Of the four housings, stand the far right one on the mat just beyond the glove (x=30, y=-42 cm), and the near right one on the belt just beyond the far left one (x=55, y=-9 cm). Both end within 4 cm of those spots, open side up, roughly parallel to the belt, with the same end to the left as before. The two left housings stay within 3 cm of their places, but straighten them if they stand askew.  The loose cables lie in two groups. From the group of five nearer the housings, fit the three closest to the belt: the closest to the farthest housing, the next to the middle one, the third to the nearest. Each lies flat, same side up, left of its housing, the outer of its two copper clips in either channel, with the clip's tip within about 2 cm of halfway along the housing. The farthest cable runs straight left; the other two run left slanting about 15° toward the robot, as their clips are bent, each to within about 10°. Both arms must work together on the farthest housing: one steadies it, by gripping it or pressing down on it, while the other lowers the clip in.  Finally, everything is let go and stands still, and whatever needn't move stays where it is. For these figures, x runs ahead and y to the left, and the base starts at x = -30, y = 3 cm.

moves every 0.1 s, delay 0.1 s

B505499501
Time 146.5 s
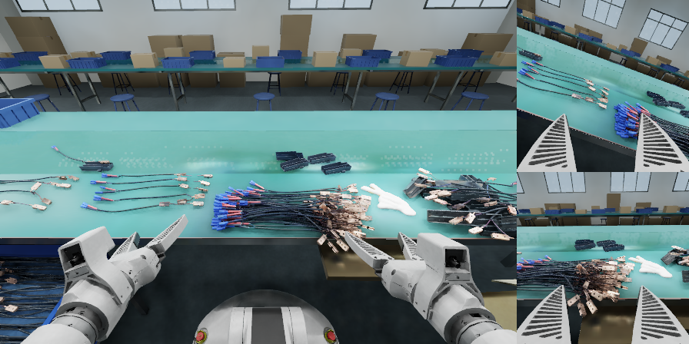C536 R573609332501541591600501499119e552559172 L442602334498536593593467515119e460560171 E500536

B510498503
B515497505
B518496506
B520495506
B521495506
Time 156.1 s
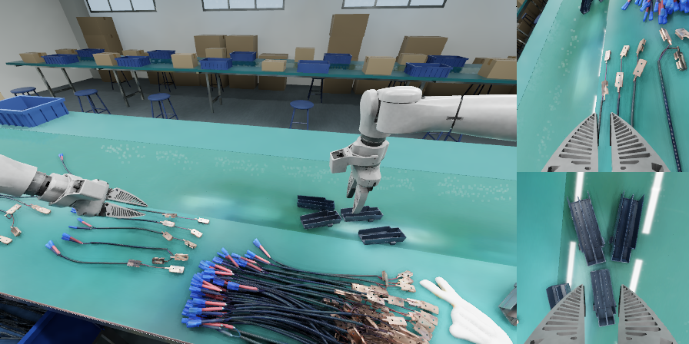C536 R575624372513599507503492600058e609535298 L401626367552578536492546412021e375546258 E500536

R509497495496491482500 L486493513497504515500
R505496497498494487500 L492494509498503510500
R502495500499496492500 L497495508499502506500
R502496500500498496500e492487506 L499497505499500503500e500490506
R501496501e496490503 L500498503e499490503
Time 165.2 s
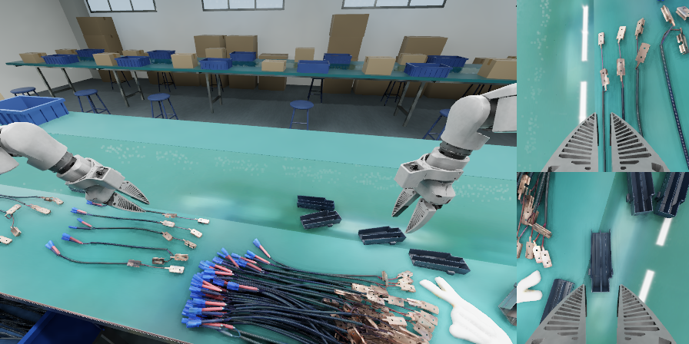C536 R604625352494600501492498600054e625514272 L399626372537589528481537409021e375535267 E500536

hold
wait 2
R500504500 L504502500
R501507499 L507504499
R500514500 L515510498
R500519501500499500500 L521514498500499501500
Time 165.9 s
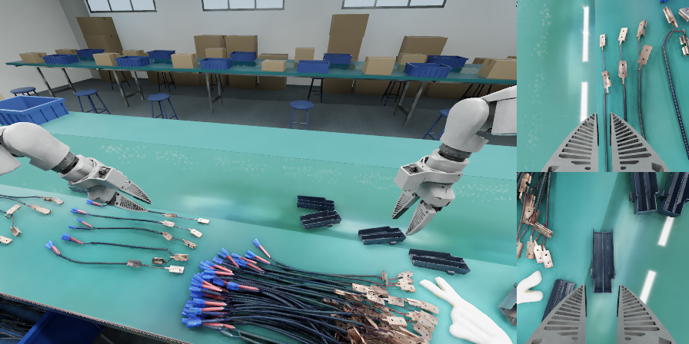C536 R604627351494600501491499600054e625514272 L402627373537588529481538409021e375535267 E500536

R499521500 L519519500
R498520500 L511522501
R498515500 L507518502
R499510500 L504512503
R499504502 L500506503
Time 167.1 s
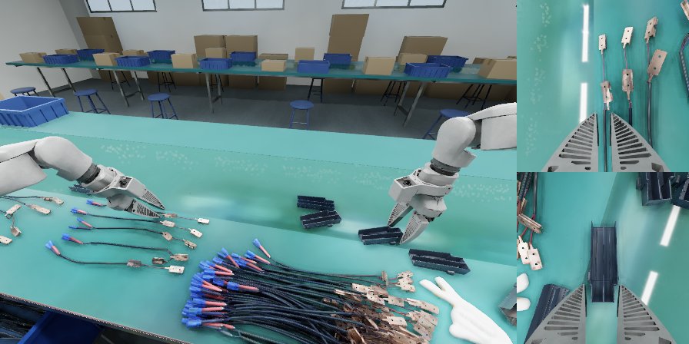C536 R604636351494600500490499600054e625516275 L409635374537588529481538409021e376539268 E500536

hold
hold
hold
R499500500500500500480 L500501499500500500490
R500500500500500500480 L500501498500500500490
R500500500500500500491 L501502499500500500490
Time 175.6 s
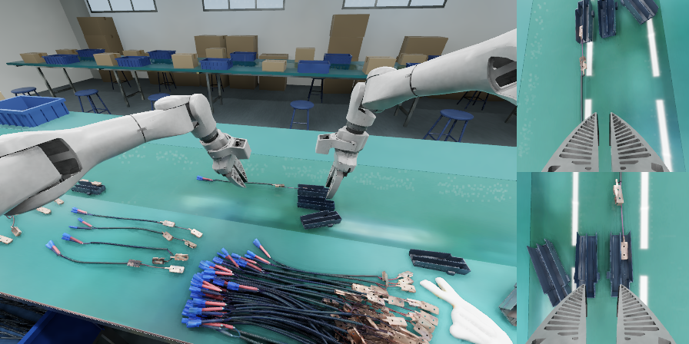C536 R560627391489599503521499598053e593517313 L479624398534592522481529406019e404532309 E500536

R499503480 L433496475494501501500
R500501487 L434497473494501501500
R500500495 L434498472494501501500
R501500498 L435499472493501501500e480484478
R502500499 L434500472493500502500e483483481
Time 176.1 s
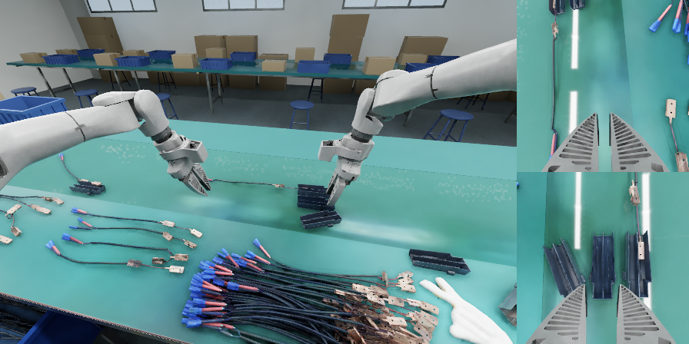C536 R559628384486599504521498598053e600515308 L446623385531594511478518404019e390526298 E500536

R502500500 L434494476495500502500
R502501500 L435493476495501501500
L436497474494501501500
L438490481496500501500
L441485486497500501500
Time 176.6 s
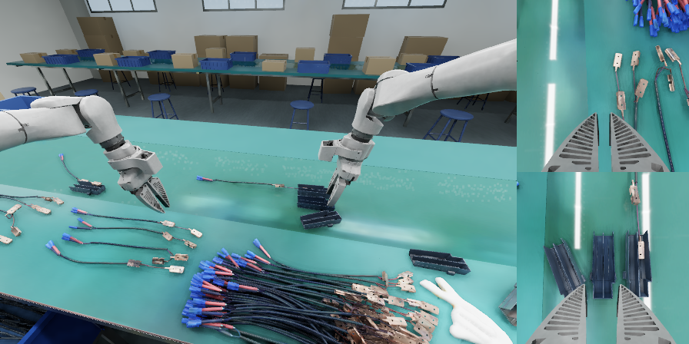C536 R559628383487599504521498598053e600515308 L414627369527596497475504403019e385518292 E500536

L461489495
L481492507502501499500
L497500503e505497506
hold
L503495505
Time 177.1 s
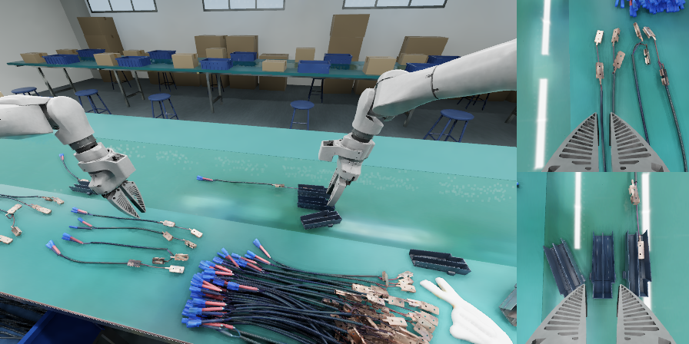C536 R559628384487599505521498598053e600515308 L399626364526596494475501403019e387513294 E500536

L503495504
L503497502
L502499500
hold
hold
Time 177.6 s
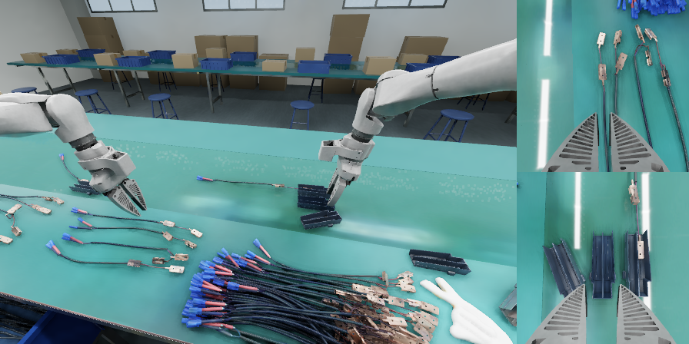C536 R559628384487599505521498598053e600515308 L399625366527596495475502403019e387512294 E500536

hold
L504502499
L507504498
L513509496500499501500
L518513494
L514518495500499501500
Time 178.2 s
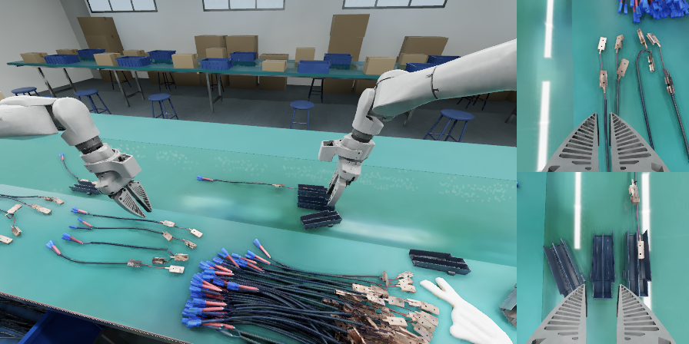C536 R559628384487599505521498598053e600515308 L405627365528596495475502403019e386512293 E500536

L508520497e504498505
L503518496e505498507
L505505504
L503502503
L500503500
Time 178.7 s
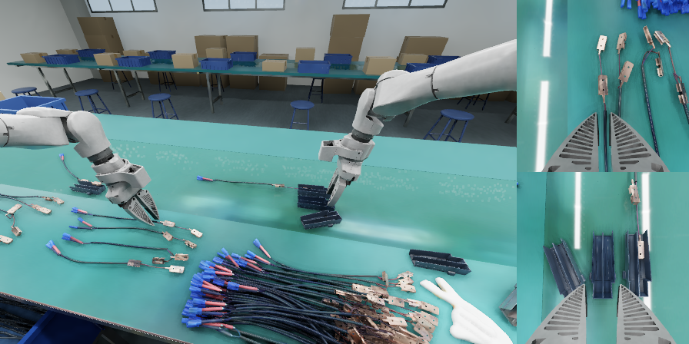C536 R559628384487599505521498598053e600515308 L408634363527596496476503403019e387512294 E500536

L499502499
L499502499
L499502499
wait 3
L500500499500499500491
L500500498500499500491
L499500498500500500490
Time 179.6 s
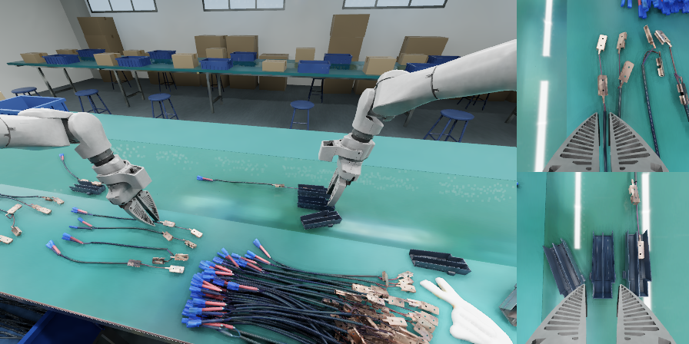C536 R559628384487599505521498598053e600515308 L408635363527596495476502403013e387512294 E500536

hold
L500494501500500500494
L500488501500500500495e502488501
L501474502e501482497
L504459509
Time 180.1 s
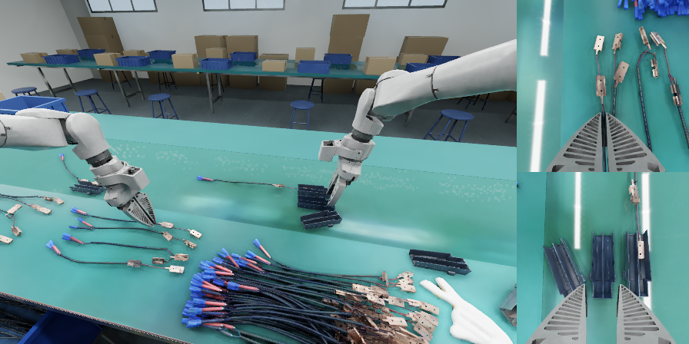C536 R559629384487599505521498598053e600515308 L408633361527596494477501403004e387510294 E500536

L516460510502499500496
L526466510501498500496
L545477514501497500496
L557487516500495500496
L565494517500495500496
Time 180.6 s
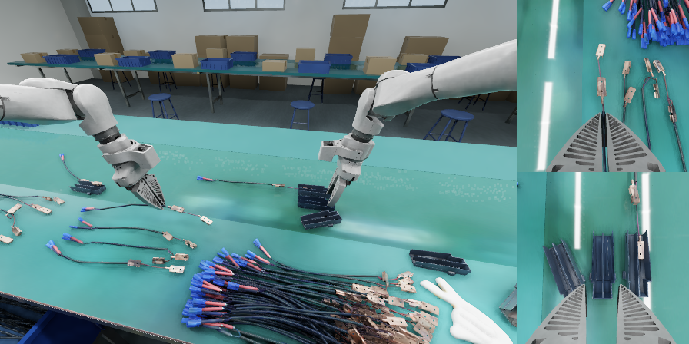C536 R559629384487599505521498598053e600515308 L421619366527596496480502402004e388502293 E500536

L567497517500495501496
L569498516500496501496
L569500515500496501496
L568501514500495500496
L568502513499495500496
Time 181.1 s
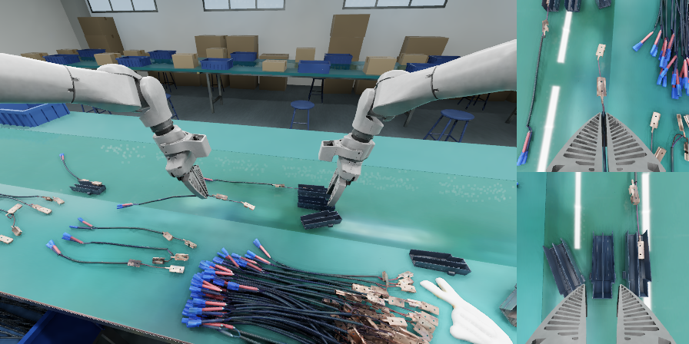C536 R559629384487599505521498598053e600515308 L454617376528596500490503401004e401499304 E500536

L568502514499496501496
L568502515500496501496
L568502514500495501496
L568502513499495501496
L557506511499496501496e546516516
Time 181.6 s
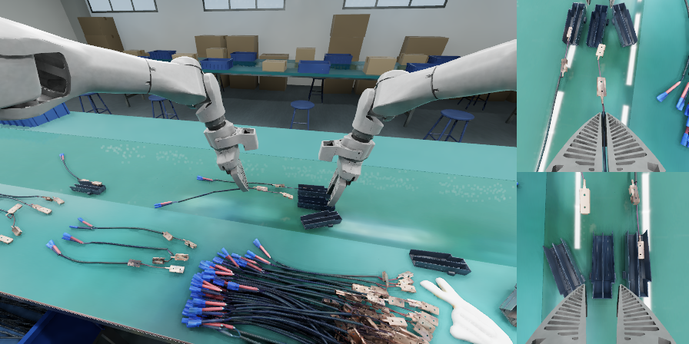C536 R559629384487599505521498598053e600515308 L488617384528596502500503400004e422500316 E500536

L546510508500497500496e538519511
L523515502
L510511500
L503505500
L502501500
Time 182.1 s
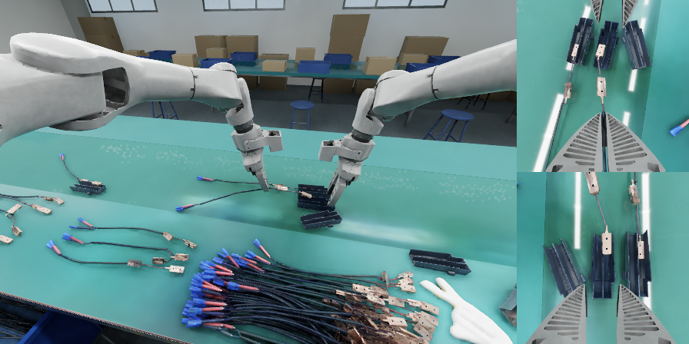C536 R559629384487599505521498598053e600515308 L503621387527596503504502400004e436506320 E500536

hold
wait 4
L501505498
L502510496
L501512496
L500510497
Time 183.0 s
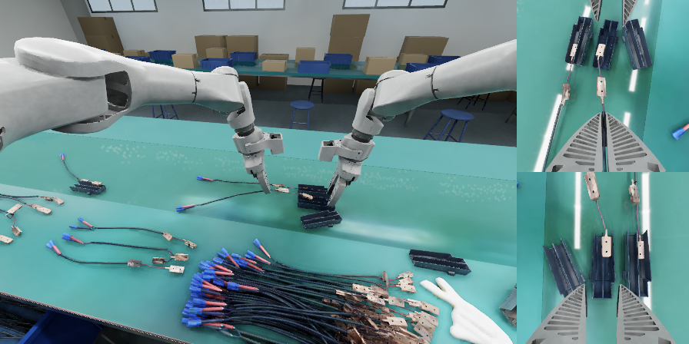C536 R559629384487599505521498598053e600515308 L504623386527596504504503400004e436507321 E500536

L500507500
L500504502
L501503503
L501502503
L500503503
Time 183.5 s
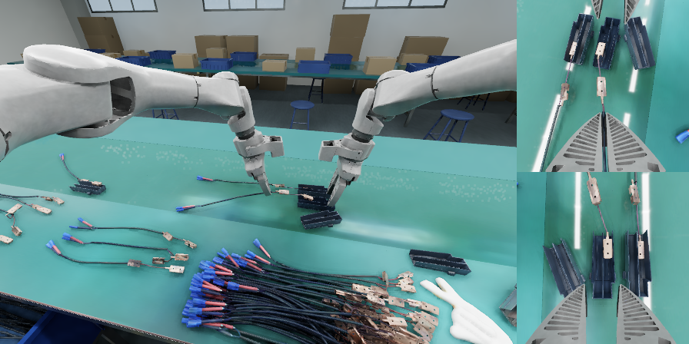C536 R559629384487599505521498598053e600515308 L505625387528596503504502400004e437509321 E500536

L499505503
L499508501
L499510499
L498512498
L497514499
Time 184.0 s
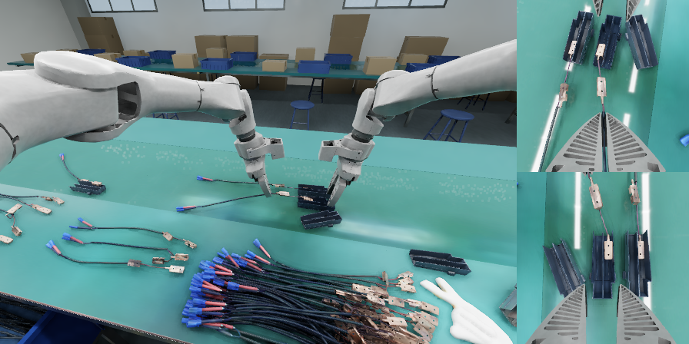C536 R559629384487599505521498598053e600515308 L505628388528596503504502400004e439510321 E500536

L498514499
L498513500
L498508501
L498504501
L499501501
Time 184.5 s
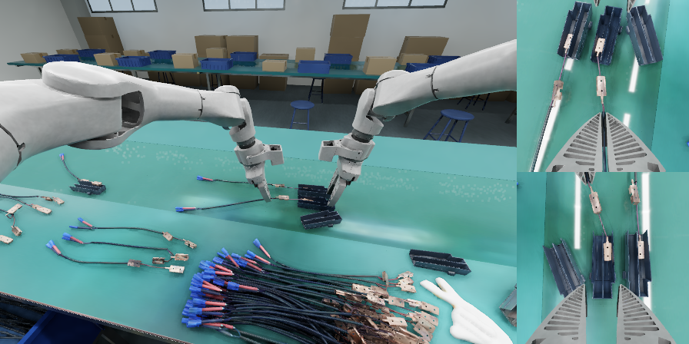C536 R559629384487599505521498598053e600515308 L505633387528596503504502400004e439513322 E500536

L498501501
hold
hold
hold
R500499496500497501460 L500500500500500501517
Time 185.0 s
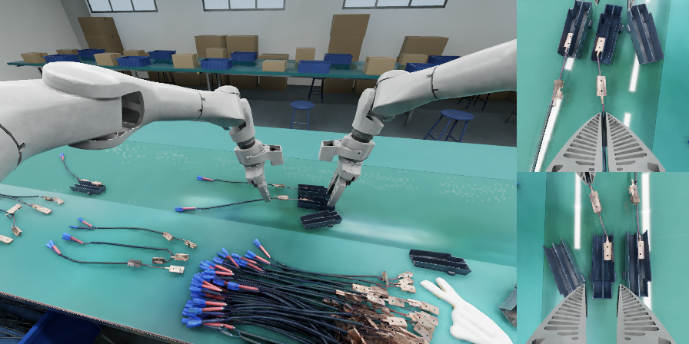C536 R559629384487599505521498598053e600515308 L504633387528596503504502400004e439513322 E500536

R500498493500494501460 L500500500500500501517
R499494484500486501474 L499494500500500500514
R498490478500480502500 L496489500
R498488476500477502500 L490477499
R498487476500477502500 L485468497
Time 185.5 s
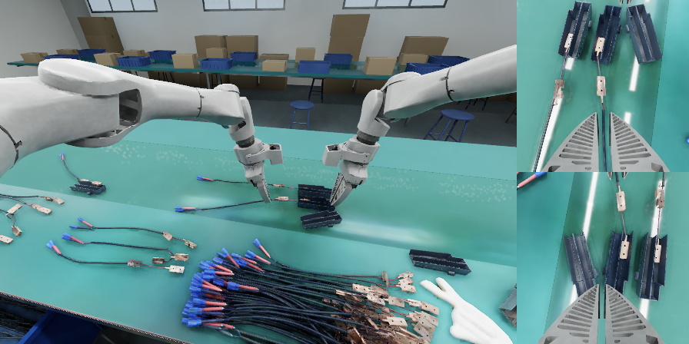C536 R561628376485599501502499600008e604513304 L503631387527596503503502400019e436512321 E500536

R497490482500483502500 L469471493499502500500
R497492489501489502500 L457478487499504499500
R498495495501494501500 L443489484500505499500e443492482
R498497498 L435495482500506498500e440498477
R499498499 L432500479499506498500
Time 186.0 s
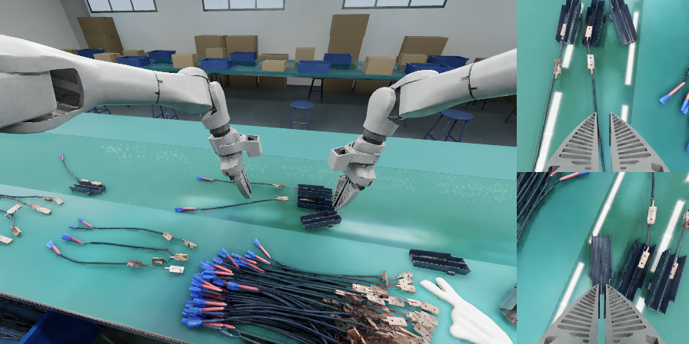C536 R560625370483599498481498598008e608511300 L484622381528596501496502400019e419505316 E500536

R499498499 L431500479499506498500
R499498499 L433497480500506498500
R499498499 L433498480500506498500
R499499499 L434498480500506498500
L433499480500506498500
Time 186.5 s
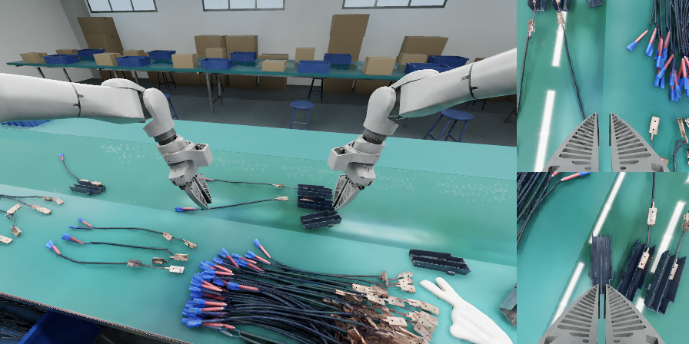C536 R560625370483599498480498598008e608511300 L450623370530595496484501401019e396505302 E500536

L432499481500506499500
L432499481500506499500
L433500481500506499500
L434502480500506499500
L454508485499504499500
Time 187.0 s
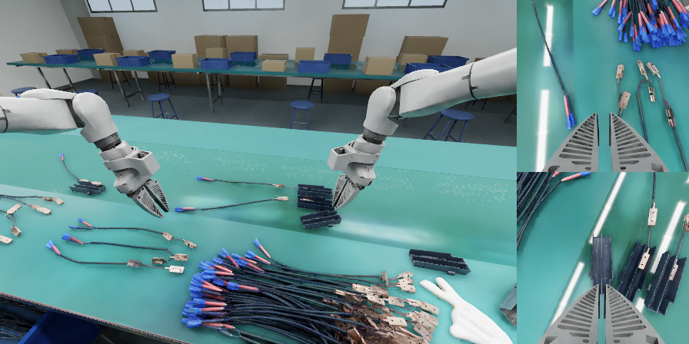C536 R560625370483599498480498598008e608510300 L417623360531595493473501404019e385508291 E500536

L474511491
L491508496
L498503498
hold
hold
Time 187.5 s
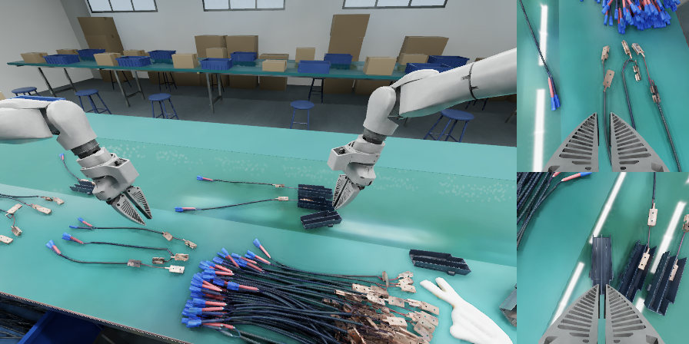C536 R560625370483599498480498598008e608511300 L407626357531595491470501404019e384511290 E500536

hold
R500504500 L505502499
R500507499 L508504497
R500514499 L514509494
R499520499499499500500 L518513492500499500500
R498521499 L516516494
R497519500 L511519496e504497505
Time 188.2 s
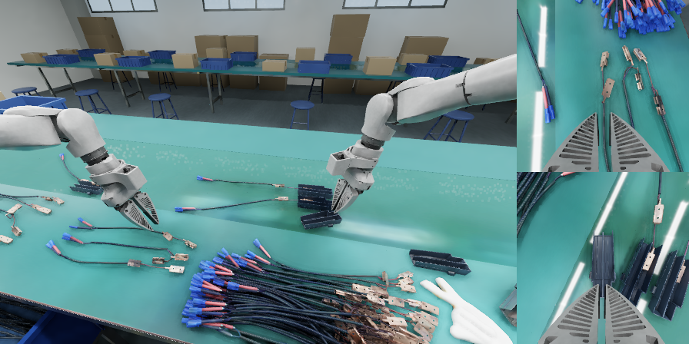C536 R560630369483599497479499598008e608513301 L413630355532594491471501404019e383511289 E500536

R497513501 L506517497e506496508
R498508502 L507504506
R498504503 L505499506
R498501503 L503499502
R498500503 L502499501
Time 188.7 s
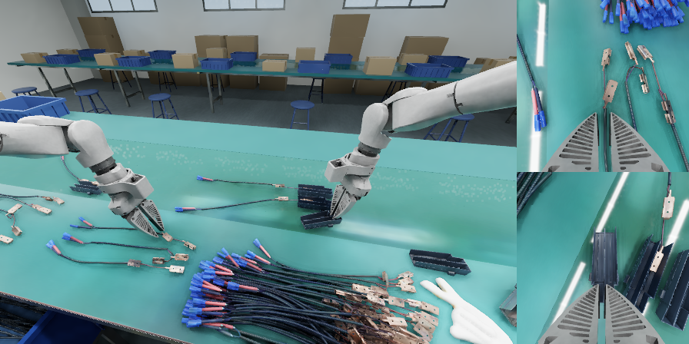C536 R560634369484599496479500598008e607515302 L415636353531595491471500404019e385511291 E500536

R498500503 L502499501
R498500502 L502499501
L502499501
hold
hold
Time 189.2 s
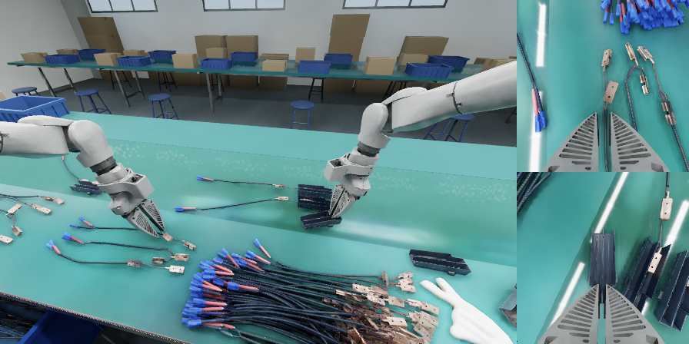C536 R559634369483599497479499598008e607515302 L415636354531595491471500404019e385511291 E500536

hold
R500500500500500500491 L500499498500499500491
R500500500500500500491 L499499497500499500491
L499500498501500500490
hold
R500498500500501500500 L498495500500500501493e503491502
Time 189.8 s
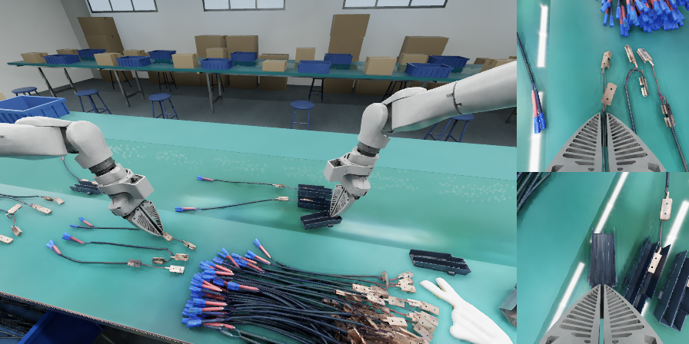C536 R559634369483599497479499598002e607515302 L416636353532594491472501404005e384510290 E500536

R500497500 L498489501500500501495e503488502
R500496498500507500498 L500473505
R500496496500512500498 L504462506
R501497494500515499498 L515464506501499500496
R502498493500517499498 L526468508502498500496
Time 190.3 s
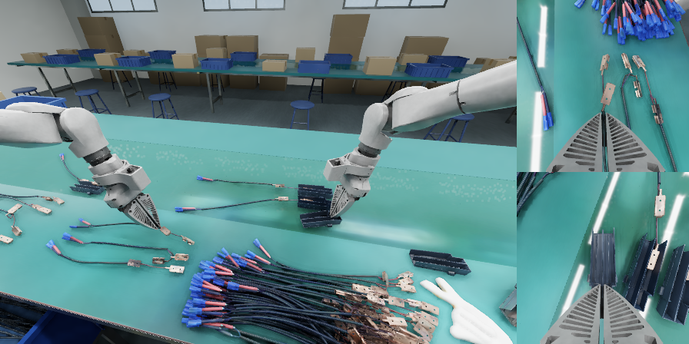C536 R559634368483599499490499599002e608514301 L417627353531595491472500404004e384505288 E500536

R502498493500518500498 L544478510502496500496
R501497494501517500498 L556487512502495499496e511483509
R501499495500514500498 L565494512502495500496e516485517
R501500495500512500498 L566495513503496501496
R501502497500507500498e504507496 L568498511502496500496
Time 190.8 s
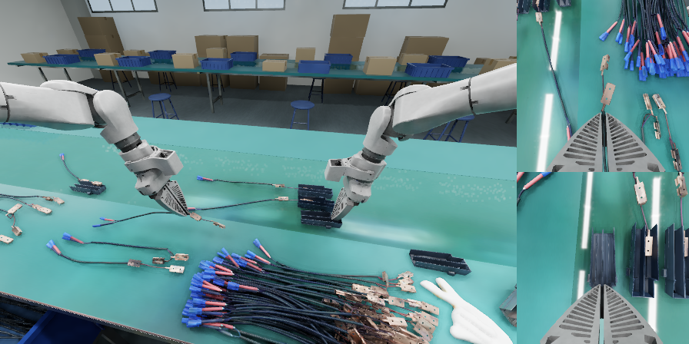C536 R559634365484599504517499599002e611513298 L442619359533594498480505402004e388498291 E500536

R501503496e503507498 L567503508501495500496
R502504495 L567503508501495501496
R501502496 L566503507501496501496
R501501497 L566503507502496501496e531508529
R501501497 L567504507502496501496e533513528
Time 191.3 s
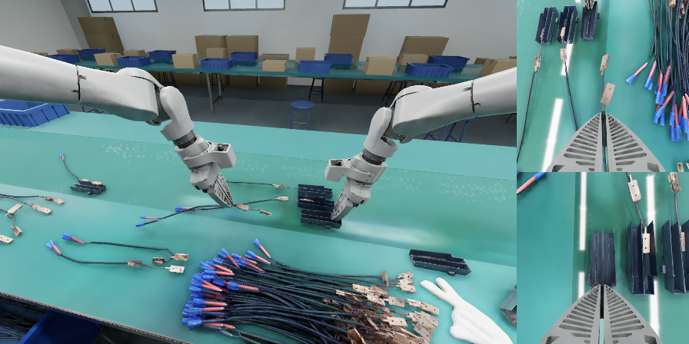C536 R559634365484599505521498598002e612515297 L477617366534594505490509401004e402495303 E500536

R501501498 L566509503500495501496
L566508505500495501496
L556509505501496501496
L547511504501497501496e534519518
L527517501e521520512
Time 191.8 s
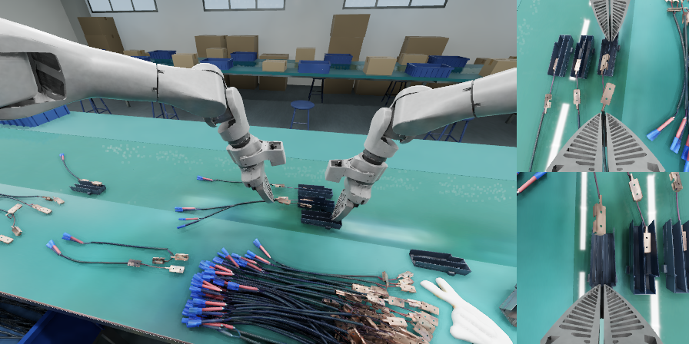C536 R559634365484599505521499598002e612515297 L508618371534593511498513401004e419500315 E500536

L510524498
L501520500
L501513501
L500507501
L499502501
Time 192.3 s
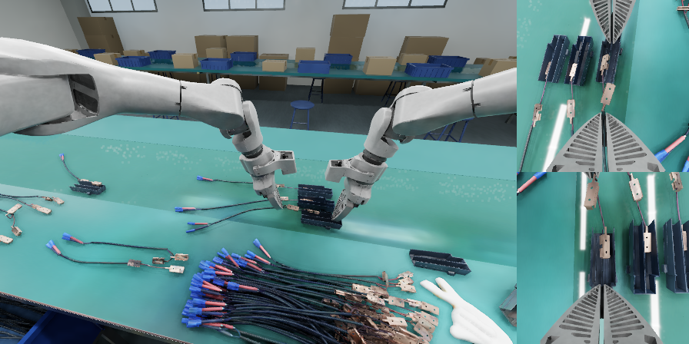C536 R559634365484599505521499598002e612515297 L513626370533594511500512401004e425506318 E500536

L499500502
L500500502
L500500502
L499500502
hold
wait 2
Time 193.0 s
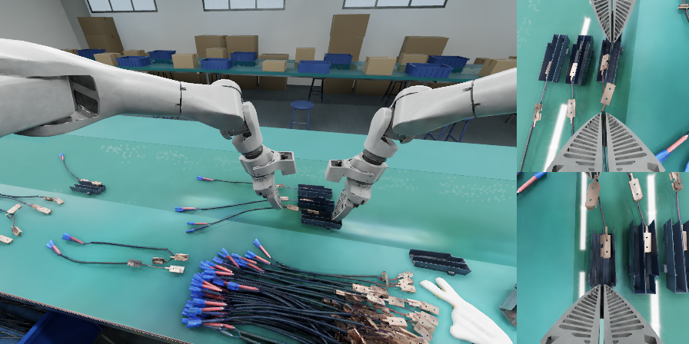C536 R559634365484599505521499598002e612515297 L513626371533594511499512401004e425506318 E500536

hold
L501504501
L501508502
L500509502
L500509501
L500506502
L501504503
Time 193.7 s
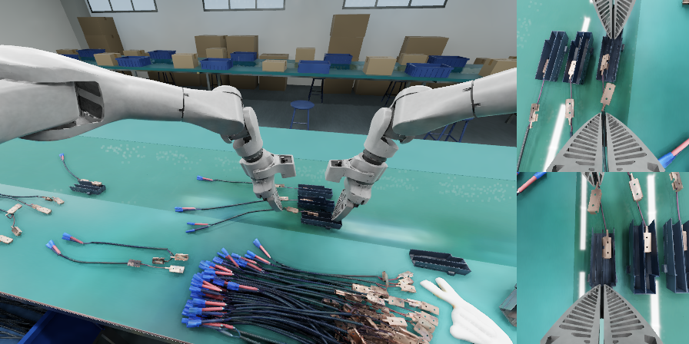C536 R559634365484599505521499598002e612515297 L513629371533594511499512401004e426508319 E500536

L501502504
L501502503
L500503502
L500504502
L500506500
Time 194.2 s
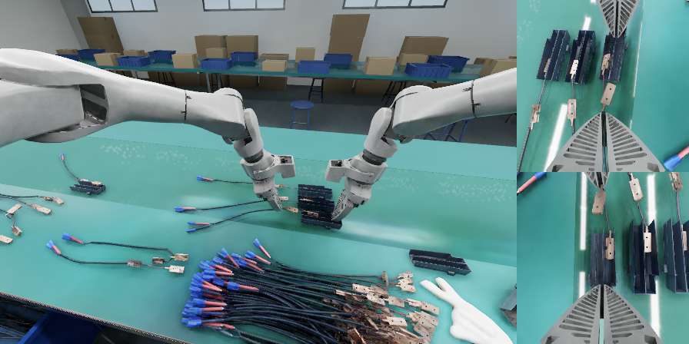C536 R559634365484599505521499598002e612515297 L514630373533594512499513401004e427509319 E500536

L500508499
L500511499
L500511500
L500507500
L500503500
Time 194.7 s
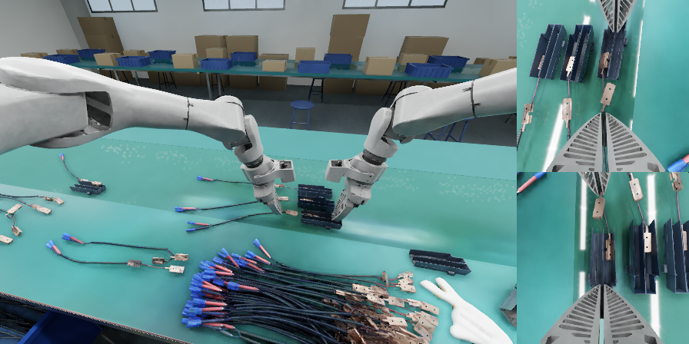C536 R559634365484599505521499598002e612515297 L514635373533594511499512401004e427511320 E500536

hold
hold
hold
R500500500500500500514 L500500501500500500518
R500500500500500500508 L500500500500500500518
R501493500500500500506 L500499500500500500515
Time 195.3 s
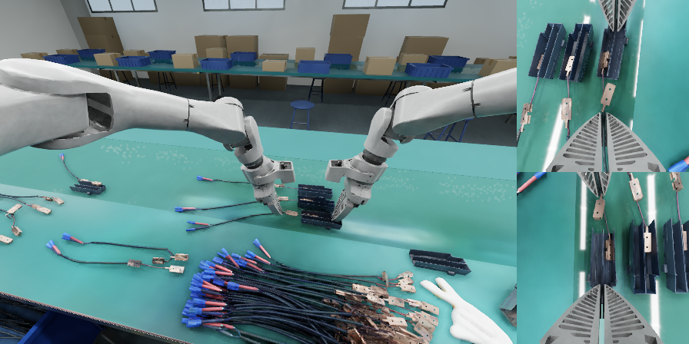C536 R559634365484599505521499598007e612515297 L514635373533594511499512401012e427512320 E500536

R502487500
R506471499 L498495499
R509459497 L497491499
R513453491 L492479498
R517454484 L487470496
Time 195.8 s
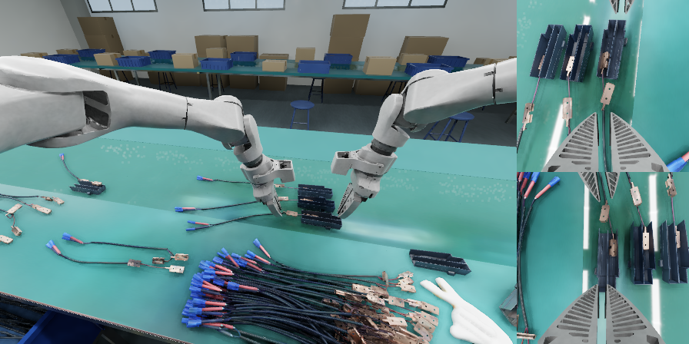C536 R562624361484599503521500598010e614511293 L513633372533594511499512401020e426510319 E500536

R514465486e517495472 L478462493
R509474492e512501479 L471460491
R503487496 L467466491
R500493501 L467473490e466488481
R500497502 L475482493e474495485
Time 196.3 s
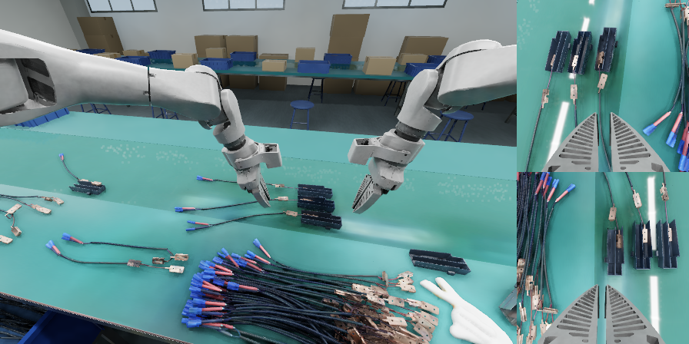C536 R567613355484599504521500598010e620508283 L501618368533594511498512401020e414501313 E500536

R500498502 L483488496
R500498502 L491494498
L496497500
L498499501
hold
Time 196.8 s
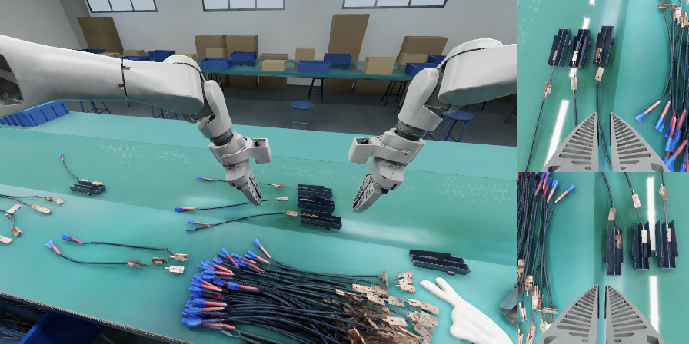C536 R567612355484599504521499598010e620508283 L496614366533594511499512401020e408500309 E500536

hold
hold
hold
hold
hold
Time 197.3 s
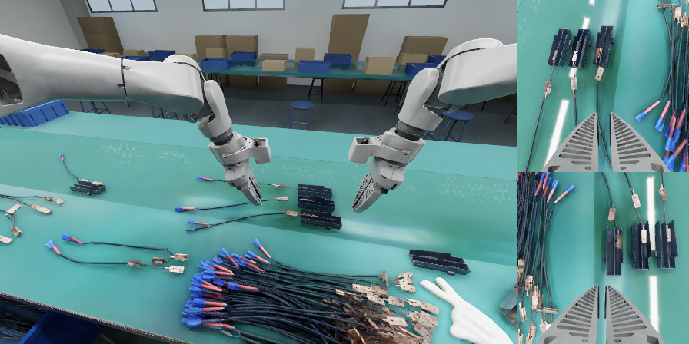C536 R567612355484599504521499598010e620508283 L496614366533594511499512401020e408499309 E500536

hold
hold
hold
hold
hold
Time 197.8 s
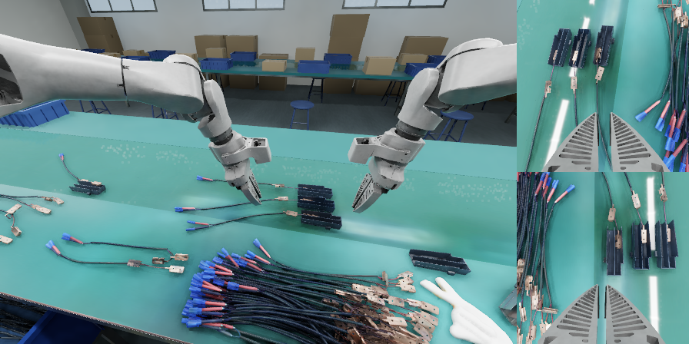C536 R567612355484599504521499598010e620508283 L495614366533594511499512401020e408499309 E500536

done
